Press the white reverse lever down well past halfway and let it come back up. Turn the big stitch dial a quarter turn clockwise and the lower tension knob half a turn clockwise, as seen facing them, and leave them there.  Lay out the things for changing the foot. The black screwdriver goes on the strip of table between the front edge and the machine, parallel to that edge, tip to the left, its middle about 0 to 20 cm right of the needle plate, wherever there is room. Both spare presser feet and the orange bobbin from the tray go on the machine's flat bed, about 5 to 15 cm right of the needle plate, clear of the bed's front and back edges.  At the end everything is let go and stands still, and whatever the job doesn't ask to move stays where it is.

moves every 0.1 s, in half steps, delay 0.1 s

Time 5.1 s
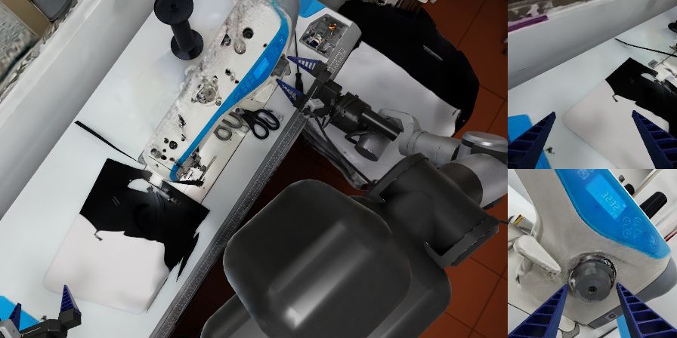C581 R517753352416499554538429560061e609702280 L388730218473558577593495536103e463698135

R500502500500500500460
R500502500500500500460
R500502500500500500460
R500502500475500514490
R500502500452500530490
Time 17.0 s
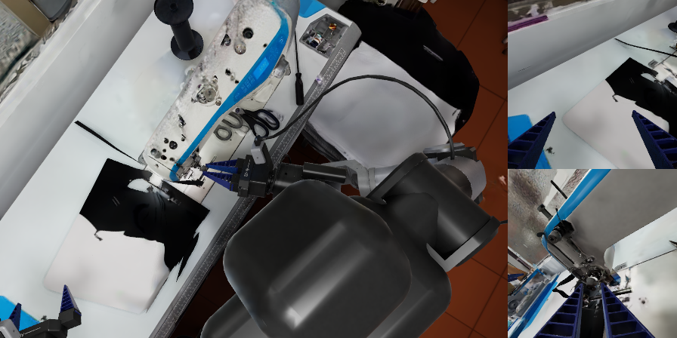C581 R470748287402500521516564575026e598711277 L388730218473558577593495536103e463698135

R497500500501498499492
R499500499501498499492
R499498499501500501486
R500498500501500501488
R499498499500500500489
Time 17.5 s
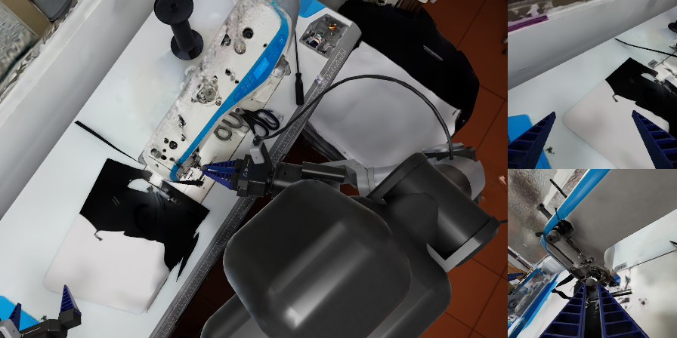C581 R469748287402500520516563576018e598712277 L388730218473558577593495536103e463698135

R499498499500500500493
R499498499500500500493
R500498500477500505492
R500498500454500509490
R499498499438498515490
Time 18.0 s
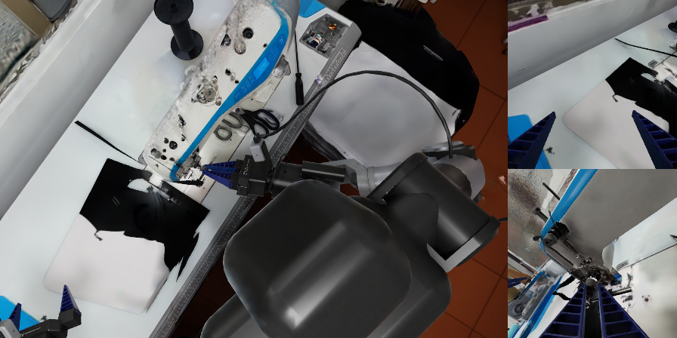C581 R469748287402500521515572567018e597711279 L388730218473558577593495536103e463698135

R499498499428500516490
R500500500420500516490
R500500500414500518490
R500500500414498518490
R499500501413498520490
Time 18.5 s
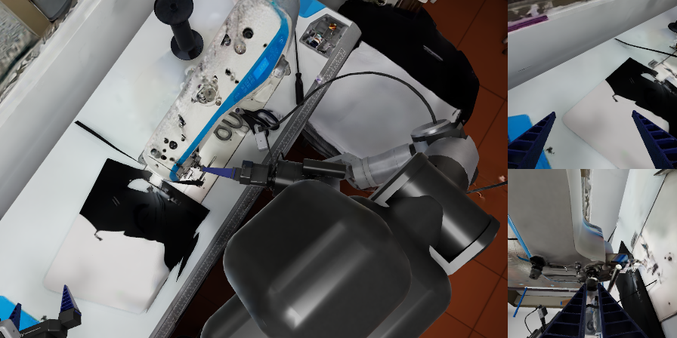C581 R469748287402500521500600500017e593709289 L388730218473558577593495536103e463698135

R499500501418500517490
R499500501424500515490
R497500500436500512490
R496502501446500511490
R497502503470500506490
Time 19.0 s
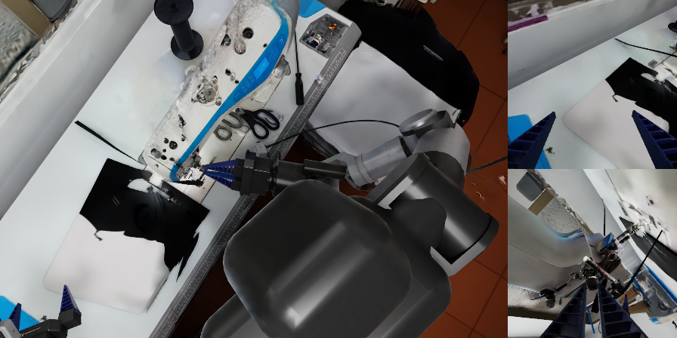C581 R470748287402500520486575435017e589709293 L388730218473558577593495536103e463698135

R496500501
R496500501500500500514
R496500501500500500510
R497502503500500500506
hold
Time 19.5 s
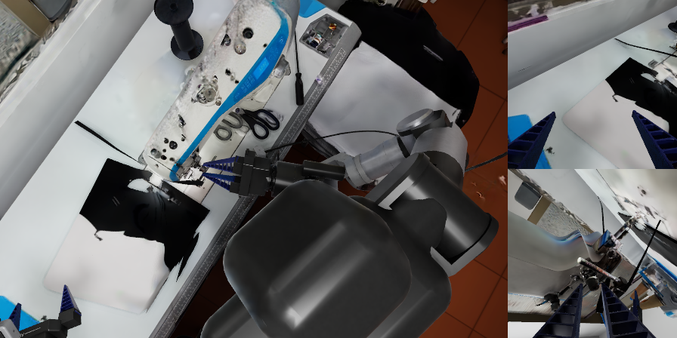C581 R469748287402500520485569429027e588709293 L388730218473558577593495536103e463698135

hold
hold
R500500500531500493500
R500500500563500486500
R503500503580500484500
R503500503590500483500
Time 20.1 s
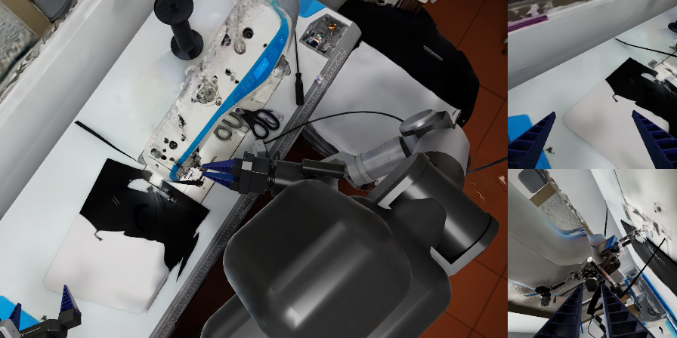C581 R469748287402500520491589455026e590709292 L388730218473558577593495536103e463698135

R503500503597502479500
R503500503600502480500
R503500503597502479500
R501500504593502481500
R503500503582502483500
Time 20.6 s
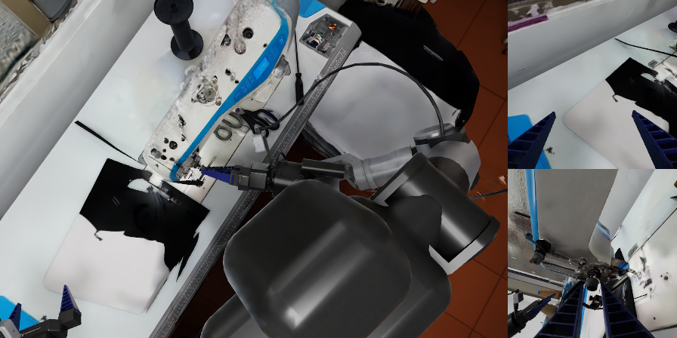C581 R469748287402500519509589545025e595710285 L388730218473558577593495536103e463698135

R503500506573502485500
R501500501539502492492
R501502499507500499492
R501500499500500500486
R500500500500500500488
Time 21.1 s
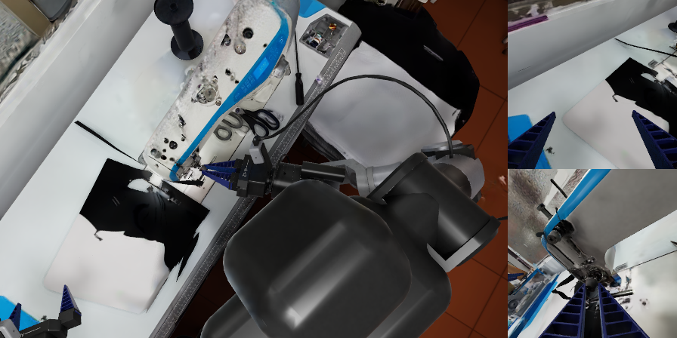C581 R469748287402500520515563576019e597712278 L388730218473558577593495536103e463698135

R500500500500500500492
R500500500500500500492
R500500500477500505492
R500500500454500509490
R500500500437500514490
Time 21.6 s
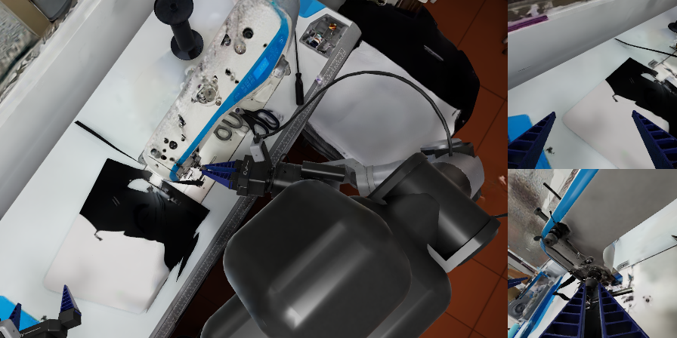C581 R469748287402500520514572568018e597711280 L388730218473558577593495536103e463698135

R500500500427500515490
R500500500420498516490
R500500500414498518490
R500500500414500518490
R500502500414500518490
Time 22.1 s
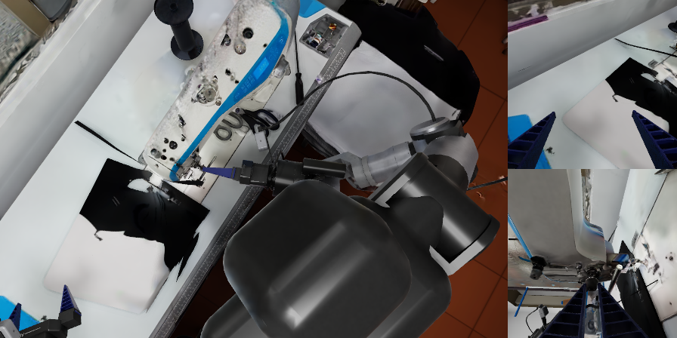C581 R469748287402500521500600500018e593709289 L388730218473558577593495536103e463698135

R499502501418498517490
R497502500424498515490
R497502500436500512490
R496502501444500510490
R496504501470500506490
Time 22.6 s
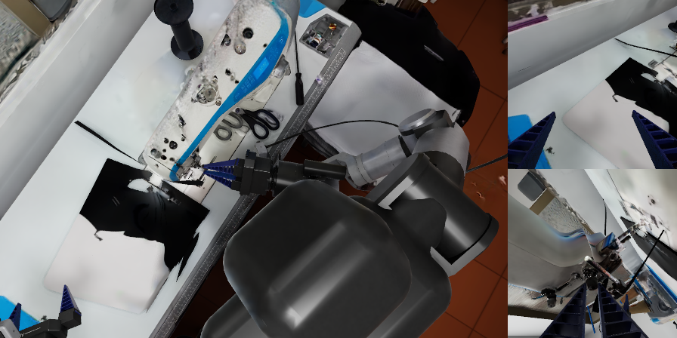C581 R470748287402500521486575435017e589709293 L388730218473558577593495536103e463698135

R496502501493498501490
R496502501
R496502501
R496502501
R496502501
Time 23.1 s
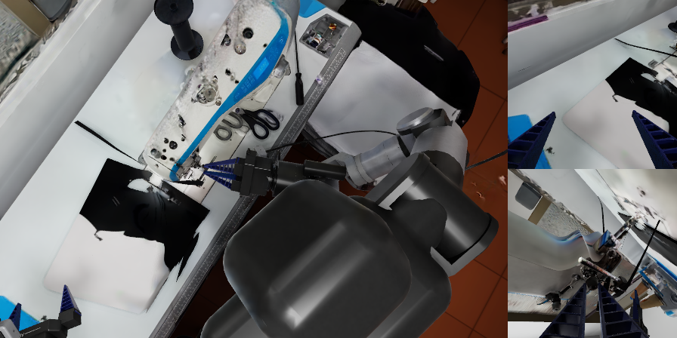C581 R470748287402499520485569429018e588709294 L388730218473558577593495536103e463698135

R496502501
R496502501
R496502501
R496502501
R496502501
R496502501
R496502501
R496502501
R496502501
R496502501501500499514
R496502501501500499509
R497502500500500500506
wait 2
